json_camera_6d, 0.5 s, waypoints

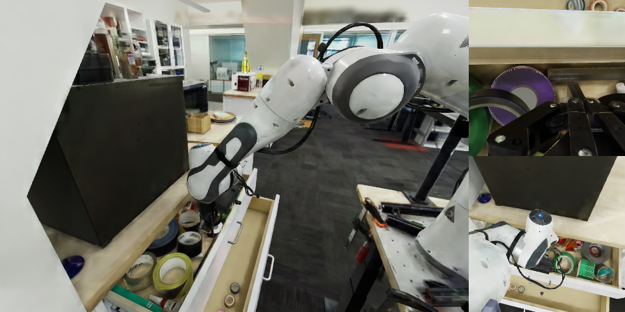R -89 292 714, 5 95 31, -34 31 -89, 0. Camera 469, 3 -89 -45
{"arm": {"position": [-0.089, 0.292, 0.714], "rotation": [0.941, 0.063, -0.332, -0.335, 0.311, -0.889], "gripper": 0.000}}

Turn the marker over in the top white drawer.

{"arm": {"position": [-0.073, 0.292, 0.715], "rotation": [0.931, -0.004, -0.364, -0.343, 0.325, -0.881], "gripper": 0.000}}
